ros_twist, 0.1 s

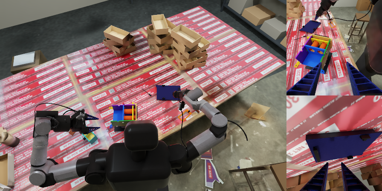R 550 -325 80, 56 17 -81, 1 98 20, 31. L 222 227 320, 19 -86 -48, -97 -23 3, 58. Camera -200 -37 1220, 55 -1 -83, -6 -100 -3

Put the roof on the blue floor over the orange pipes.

right_twist: {linear: {x: 0.043, y: -0.061, z: -0.006}, angular: {x: -0.28, y: -0.16, z: -0.17}}
right_gripper: {position: 0.030}
left_twist: {linear: {x: 0.000, y: 0.000, z: 0.000}, angular: {x: 0.00, y: 0.00, z: 0.00}}
left_gripper: {position: 0.058}
